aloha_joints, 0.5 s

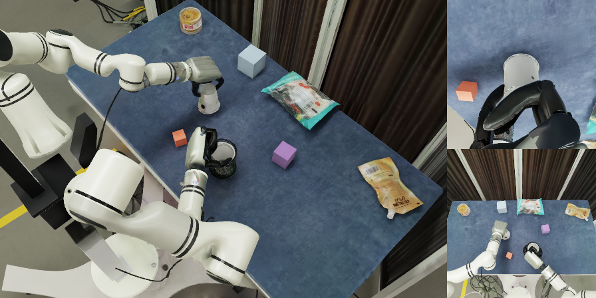R joints 29 -97 2 -92 -93 64 -102, 353 -93 119, 65 -16 -74, 26 97 2, 80, tips -33 82 128, -46 150 136, -44 80 83, -55 83 62, -71 78 52. L joints -43 -113 -55 -90 -169 -60 -66, 474 108 86, -7 -28 -96, 97 -25 0, 47, tips 26 90 119, 50 130 139, 49 78 90, 57 81 65, 73 79 54. Camera -39 -554 1080, 35 40 -85, 74 -67 -1
[-0.744, -1.971, -0.953, -1.562, -2.946, -1.047, -1.158, 0.49, 0.026, 0.090, 0.119, 0.050, 0.130, 0.139, 0.049, 0.078, 0.090, 0.057, 0.081, 0.065, 0.073, 0.079, 0.054, 0.502, -1.695, 0.041, -1.603, -1.631, 1.109, -1.788, 0.84, -0.033, 0.082, 0.128, -0.046, 0.150, 0.136, -0.044, 0.080, 0.083, -0.055, 0.083, 0.062, -0.071, 0.078, 0.052]

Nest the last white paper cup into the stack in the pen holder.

[-0.511, -2.054, -1.147, -1.781, -3.008, -1.093, -1.431, 0.45, 0.026, 0.090, 0.119, 0.050, 0.130, 0.139, 0.049, 0.078, 0.090, 0.057, 0.081, 0.065, 0.073, 0.079, 0.054, 0.649, -1.483, 0.101, -1.557, -1.617, 1.062, -0.923, 0.90, -0.033, 0.082, 0.128, -0.046, 0.149, 0.136, -0.044, 0.080, 0.083, -0.055, 0.083, 0.062, -0.071, 0.078, 0.052]
